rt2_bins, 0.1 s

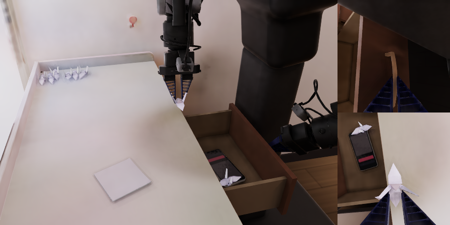R 255 11 62, 3 33 -94, 100 -10 0, 22. L 7 147 -70, 55 -57 -61, -74 0 -67, 9. Camera 478 771 516, -21 -82 -53, -97 24 0

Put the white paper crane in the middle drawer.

0 121 130 126 128 126 129 206 128 128 128 128 128 128 255
